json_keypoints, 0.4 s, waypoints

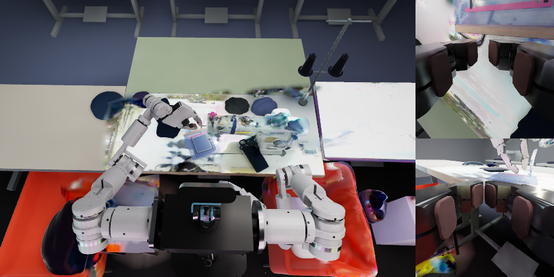R 285 -51 28, 69 72 -10, 72 -69 -1, 17. L 672 80 22, 20 -50 -84, -32 78 -54, 28. Camera -129 -10 1393, 46 2 -89, 2 -100 -1
{"right": {"points": [202.9, -137.3, 40.5, 271.7, -38.0, 28.3, 298.6, -63.6, 28.0]}, "left": {"points": [648.6, 139.7, 123.0, 664.3, 98.9, 8.7, 679.8, 61.1, 34.6]}}

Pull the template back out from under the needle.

{"right": {"points": [203.5, -138.5, 41.2, 271.4, -38.7, 28.4, 298.7, -64.2, 28.1]}, "left": {"points": [648.7, 139.5, 120.0, 664.5, 98.8, 5.7, 679.9, 61.1, 31.4]}}
